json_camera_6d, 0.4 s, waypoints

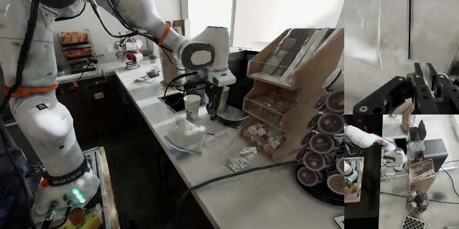R 178 10 719, 10 86 50, 47 -48 74, 14. Camera 464, -9 -87 -49
{"arm": {"position": [0.178, 0.010, 0.719], "rotation": [-0.876, -0.162, 0.455, 0.472, -0.483, 0.738], "gripper": 0.014}}

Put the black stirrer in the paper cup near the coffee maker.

{"arm": {"position": [0.171, 0.016, 0.711], "rotation": [-0.892, -0.144, 0.429, 0.443, -0.468, 0.764], "gripper": 0.015}}
